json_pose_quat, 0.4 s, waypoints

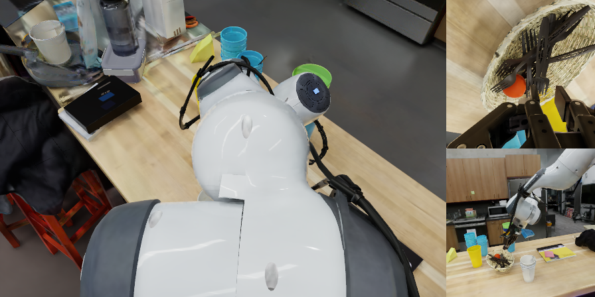R 395 -413 121, 54 -10 -83, 60 74 30, 24. Camera -12 23 813, 46 -42 -78, -69 -73 -1
{"arm": {"position": [0.395, -0.413, 0.121], "rotation": [0.282, 0.356, 0.889, 0.057], "gripper": 0.024}}

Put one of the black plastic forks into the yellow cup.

{"arm": {"position": [0.434, -0.411, 0.053], "rotation": [0.292, 0.339, 0.892, 0.068], "gripper": 0.025}}
